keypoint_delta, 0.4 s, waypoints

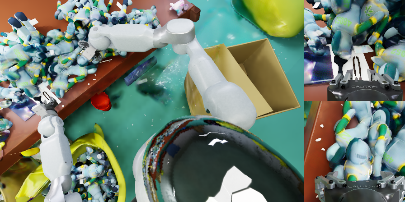R -380 835 546, -53 81 26, -68 -59 43, 101. L -622 923 296, -51 57 64, 79 2 62, 35. Camera 1233, 0 96 29, 100 0 0

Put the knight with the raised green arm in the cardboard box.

R485530510499497502505503499 L502442491591534489563533525
